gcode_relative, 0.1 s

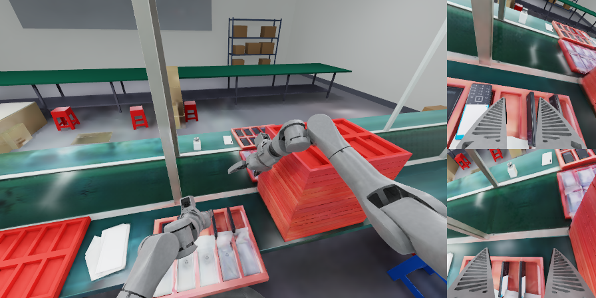R 507 -76 266, 43 37 -82, 20 -93 -31, 120. L 394 102 119, 71 -8 -70, 18 -94 29, 64. Base. Camera -111 25 806, 83 -2 -55, -1 -100 1

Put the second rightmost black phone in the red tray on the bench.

T1 G91 G1 X0.0 Y0.0 Z0.0 A0.0 B0.0 C0.0 S119.8
T2 G91 G1 X1.1 Y-1.1 Z-1.4 A-0.2 B0.0 C0.2 S63.1
